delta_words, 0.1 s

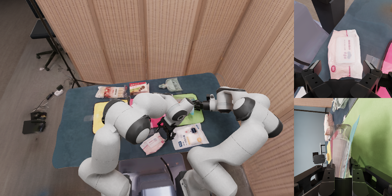R 327 1125 697, -92 34 22, 33 94 -8, 22. L 86 1090 431, -50 80 -34, -56 0 83, 85. Camera 1182, -1 82 57, 100 1 0

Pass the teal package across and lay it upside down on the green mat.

R right 0 tipaway 0 close 22 L right 1 down 11 away 14 tipaway 1 ccw 1 tipright 1 close 1
